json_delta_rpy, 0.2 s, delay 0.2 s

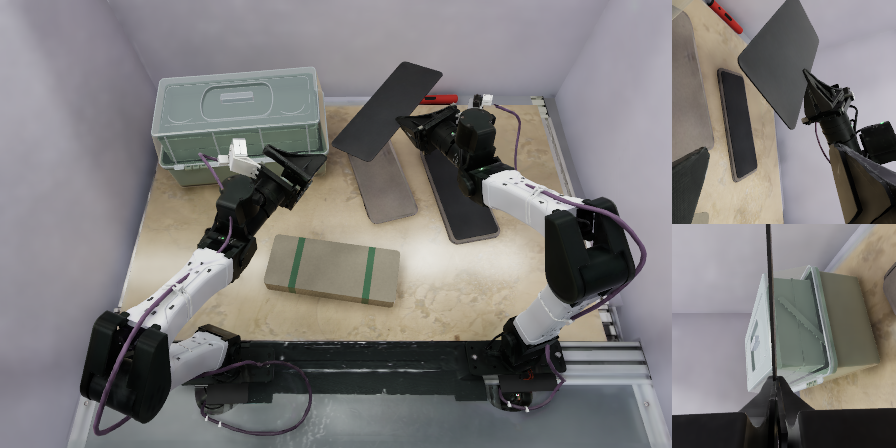R 463 -94 252, 88 45 -17, -6 -24 -97, 2. L 330 108 260, 85 -51 -12, -9 -37 93, 92. Camera -177 51 966, 48 1 -88, -3 -100 -3

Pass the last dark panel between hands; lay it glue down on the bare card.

{"right": {"position": {"x": 8.4, "y": -2.4, "z": -16.6}, "rotation": {"roll": -3.0, "pitch": 4.1, "yaw": 13.1}, "grip": 0.00}, "left": {"position": {"x": -12.1, "y": 42.1, "z": -28.6}, "rotation": {"roll": 13.7, "pitch": 2.0, "yaw": 1.9}, "grip": 1.00}}
